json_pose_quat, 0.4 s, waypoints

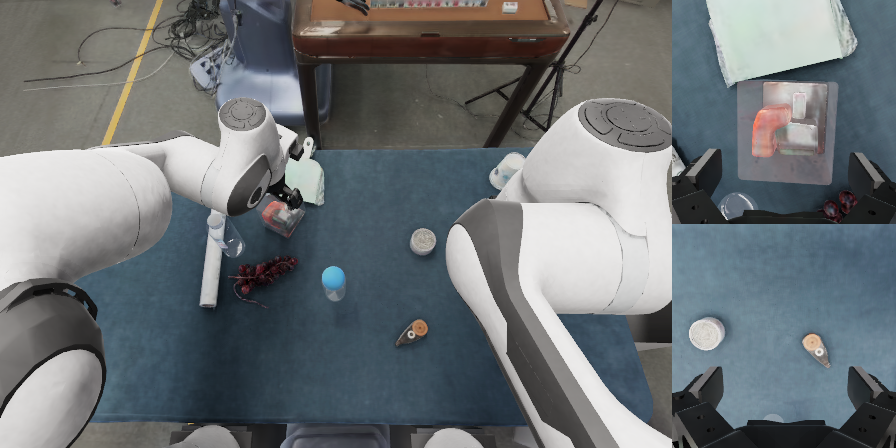R 330 -259 311, -1 0 -100, -100 2 1, 85. L 551 132 135, 12 5 -99, -47 -88 -10, 85. Camera 136 -37 870, 43 3 -90, 1 -100 -3
{"right": {"position": [0.330, -0.259, 0.311], "rotation": [0.003, 0.700, -0.714, -0.002], "gripper": 0.085}, "left": {"position": [0.551, 0.132, 0.135], "rotation": [0.037, -0.968, 0.242, -0.053], "gripper": 0.085}}

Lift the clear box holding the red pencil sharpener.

{"left": {"position": [0.562, 0.133, 0.075], "rotation": [-0.006, -0.969, 0.242, -0.045]}}
